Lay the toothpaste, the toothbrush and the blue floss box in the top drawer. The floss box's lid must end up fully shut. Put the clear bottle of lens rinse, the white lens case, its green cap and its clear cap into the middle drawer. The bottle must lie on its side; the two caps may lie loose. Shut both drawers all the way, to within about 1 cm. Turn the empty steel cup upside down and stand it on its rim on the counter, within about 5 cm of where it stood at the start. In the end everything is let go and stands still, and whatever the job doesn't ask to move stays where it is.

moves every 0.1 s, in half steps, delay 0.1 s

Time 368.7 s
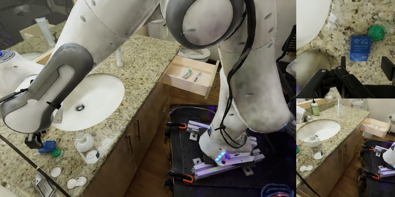C546 R399636327483598494529499404061e517520335

R490544497500510500500
R490540497500508500500
R490536497500508500500
R490532495500508500500
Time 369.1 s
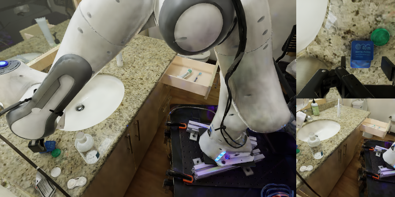C546 R399641327483598494527499404061e514523334

R490530495500506500500
R490530495500506500500
R490526495500506500500
R490526495500506500500
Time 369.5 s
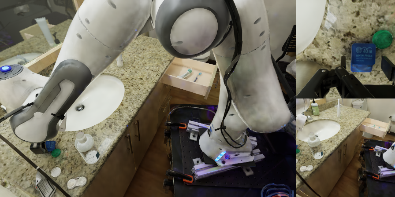C546 R399645326483598494527499404061e513524334

R490524495500506500500
R490520495500506500500
R490516497500506500500
R490512497500506500500
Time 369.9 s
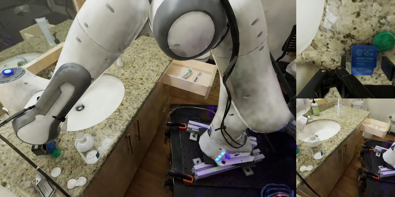C546 R398647326483598494527499404061e512525334

R490510497500506500500
R490510497500506500500
R490510495500506500500
R492510495
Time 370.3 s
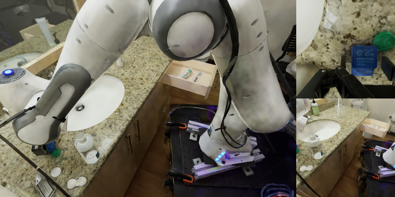C546 R398647326483598495526499403061e512525334

R492508497
R494504500
R496500502
hold
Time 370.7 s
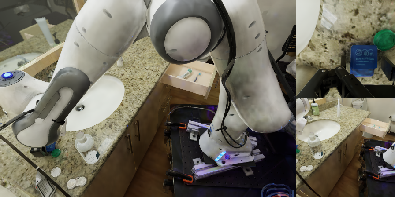C546 R397648326483598495524499403061e511526334

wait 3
R504500500
R504500500
R504500500
R504500500
R504500500
R504500500
R504500500
R504500500
R504500500
R504500500
R504500500
R504500500500500498460
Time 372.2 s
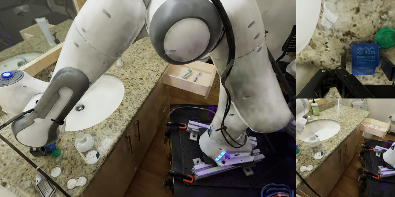C546 R397648326482598495524499403061e511526334

R504500500500500498460
R504500500500500498460
R502498500500500500460
R500498500500500500460
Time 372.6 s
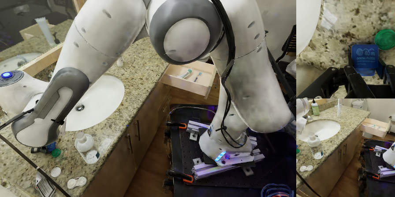C546 R397648326483598495524499403040e511526334

R500498500500500500461
R500498500500500500461
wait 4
R502482500
R504466500
R510442505
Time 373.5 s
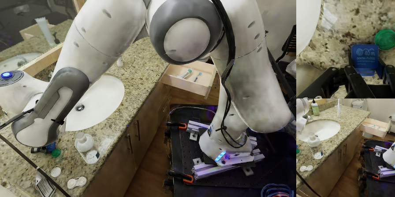C546 R397648326483598495524499403039e511526334

R513424507
R528406520
R542396532
R540422529
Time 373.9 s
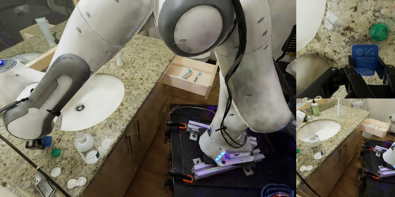C546 R398638327483598495524499403039e515522334

R534452523
R525482512
R516502505
R510506503
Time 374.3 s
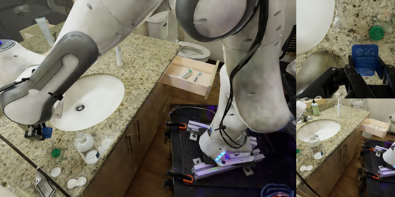C546 R401629330483598495523499403039e521517335

R506504502
hold
hold
R498496502
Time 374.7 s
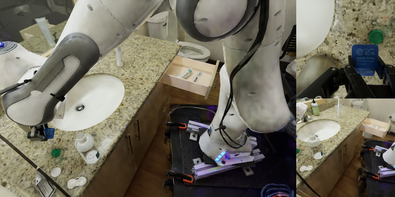C546 R403630330484599495523499403039e521517335

R498496502
hold
hold
hold
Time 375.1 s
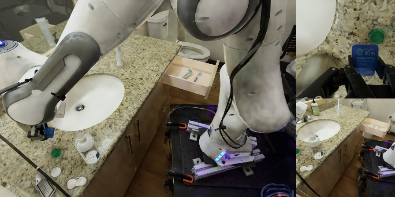C546 R403630330483598495524500403039e521516335

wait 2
R499502508500502500490e500500502
R503502538500512498490e501500510
R509504583500526498490e502498522
R519508636500544496490e507496537
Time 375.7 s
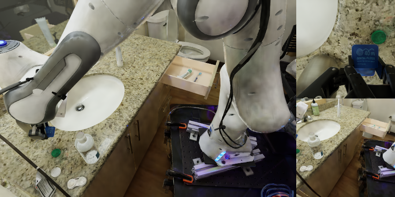C546 R403630332483598496523500403039e521516336

R535510685500564496490e512492549
R555512727500580496490e519490560
R581512758500592496490e526488568
R610514778500604496490e536486573
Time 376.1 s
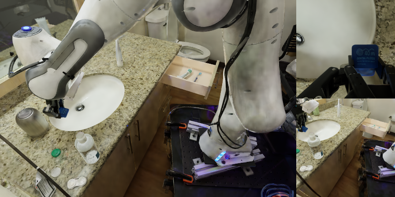C546 R408632361484599500493499400039e523516344

R586508694500578496490e528488552
R608508696500584498490e534488553
R636510706500598498490e542486554
R685514742500618498490e553484563
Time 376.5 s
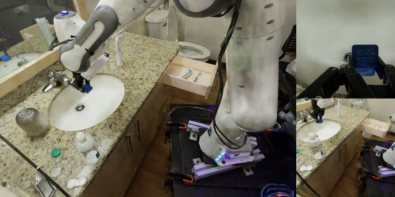C546 R423634399488599506452500413039e528514354

R649510685500590498490e544488548
R677510685500594498490e552488548
R704510677502606498490e558486545
R750514685502624498490e570484546
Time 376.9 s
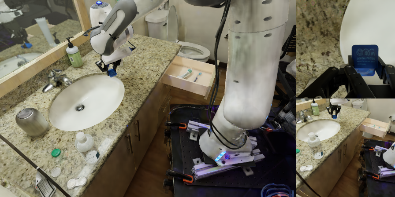C546 R450636432494599511416501446039e535512363

R694508634502594498490e556488533
R713508622502596500490e560488529
R726508603504604500490e564486523
R761510598504616500490e572486522
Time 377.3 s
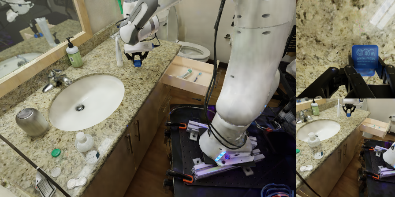C546 R481638455500599513401502489039e543511369

R697508566504586498490e555490515
R703506551504586498490e557490511
R700506533504590498490e556490505
R715508522506598499490e560490503
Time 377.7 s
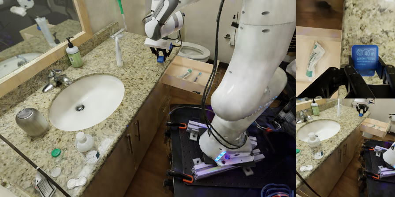C546 R521641469508599512409502542039e554509373

R722506514506596499490e560490501
R700504502506586499490e554490496
R663502493504574498490e545492494
R617500490504558498490e533494493
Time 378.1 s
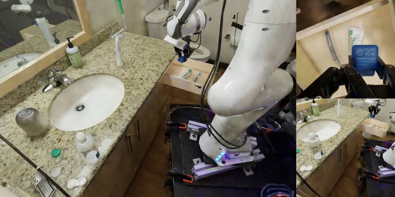C546 R555643471513599508436502577039e562508373

R569498492504540498490e519496494
R530496496504526498490e508496495
R508496501502516498490
R500496502502510498490
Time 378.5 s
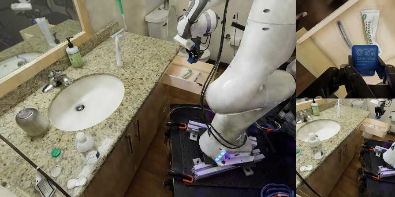C546 R567643470514599507451501587039e566507373

R500496504502508498490
R500496504502506498490
R500494506502506498490
R498494504
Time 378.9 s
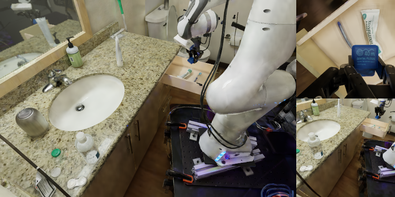C546 R567643469515599507453501588039e566507373

R498496504
R498498504
hold
hold
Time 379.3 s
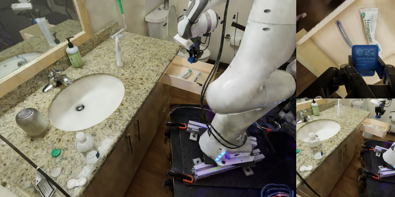C546 R567643470515599507455500589039e566507372

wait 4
R518502497500508500490
R535502493500514500490
R563504485500526500490
R588506477500534500490
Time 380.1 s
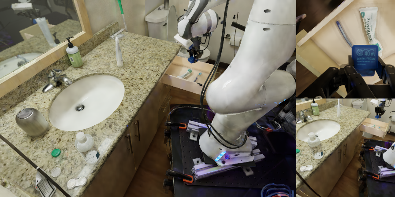C546 R568643470515599507458500591039e566507372

R578506476500528500490
R579516472500532500490
R577524470500538500490
R560524475500532500490
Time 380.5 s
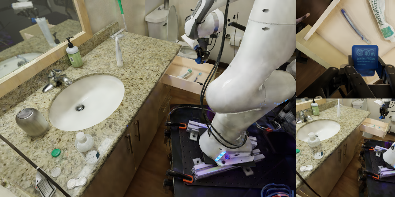C546 R580644468517598505473500596039e568507373

R552546478500536500490
R544568484502542500490
R531592491502544500490
R520610496502544500490
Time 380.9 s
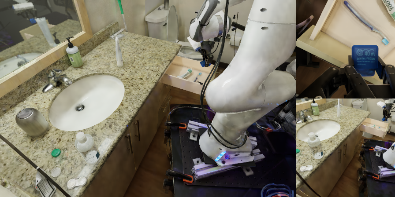C546 R587648465518598501492500600039e569508375

R512606499500538502490
R508608505500534502490
R507606511502530502490
R507586517502522502490
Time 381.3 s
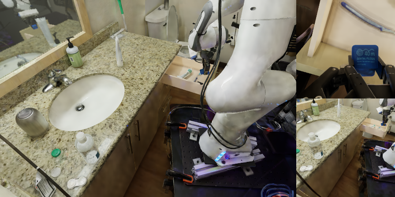C546 R589662462518598498510500600039e568514384

R505582516502516502490
R503578516502512502490
R503572514502508502490
R503566512502506502490
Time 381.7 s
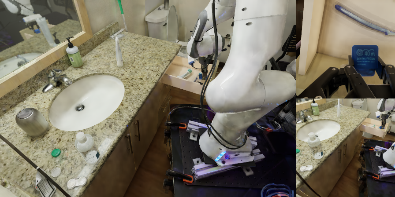C546 R589672463519598497516500599039e566520391

R503558512502506502490
R505550512
R505540512
R505534510
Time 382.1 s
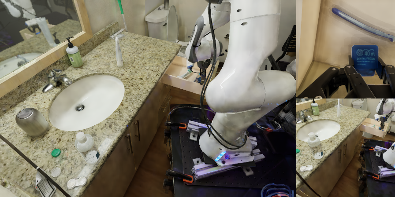C546 R589679463519598496517500599039e565524396

R503526510502504504522
R503520508502504504522
R503516508502504504522
R503514508502504502516
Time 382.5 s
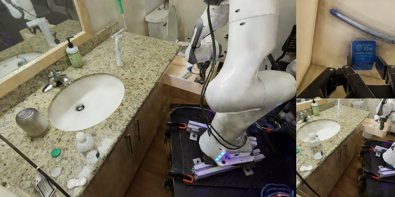C546 R589681463519598496517500598049e565526397

R503514506502504502507
R503514506
R503514506
R504512504
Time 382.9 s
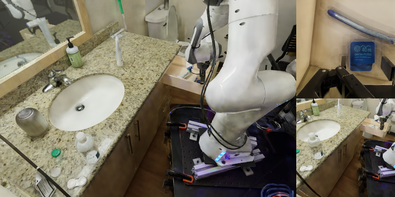C546 R589682464518598496519500598061e565526398

R504506502
hold
hold
R498496500
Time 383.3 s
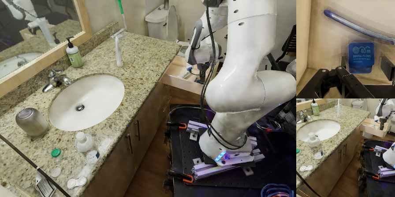C546 R589683464518598497520500598061e565527399

R498484500
R498470498
R496456498501498508500
R492442495503498516500
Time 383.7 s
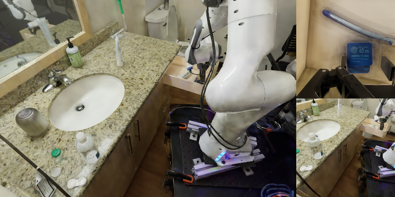C546 R589683465518598497519499598061e566527398

R489434491504500526500
R487430485503500534500
R492444477502500526460
R494458473499498516460
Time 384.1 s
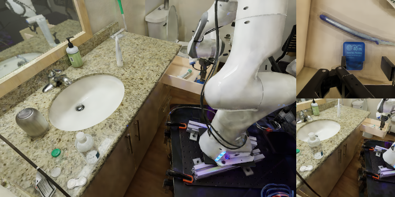C546 R588677468506600501520498598060e572523396

R493474469497498508460
R485486469496498504460
R482490470496498502461
R488488473496500502470
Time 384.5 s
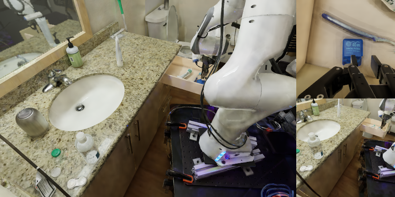C546 R588674468501600502519498598025e576521393

R494488477496500502480
R497488484498500500489
R499490492
R500496496
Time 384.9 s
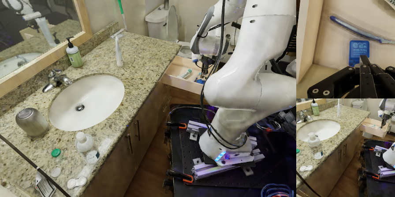C546 R587673465500600501519499598000e576519391

hold
R502504502
R502504504
R502504504
R502504504
R504504504
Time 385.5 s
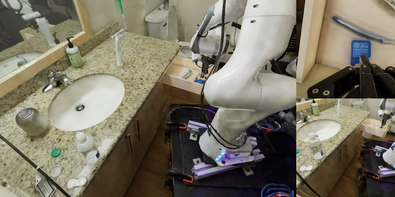C546 R587672464500600501519499598000e576519390

R506522502
R506542502
R512550503
R516552505
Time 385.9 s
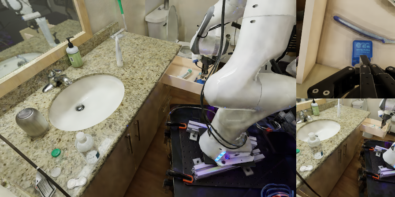C546 R587673463500600500519500598000e575519391

R519546512
R519540516
R516534519
R512532519
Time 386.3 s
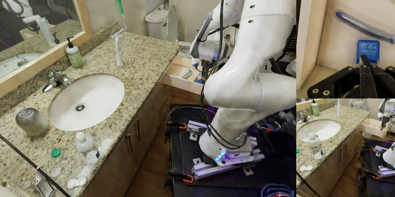C546 R588678462501600499518501598000e576522394

R508526519
R506522519
R504498518
R504478518
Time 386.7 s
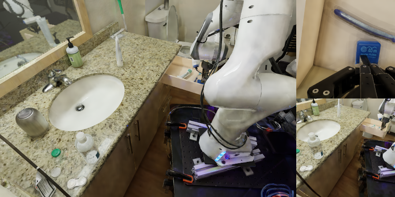C546 R589680462501600499518501598000e576523395

R505444516
R505414512
R503374506502496502514
R502346500504492504500
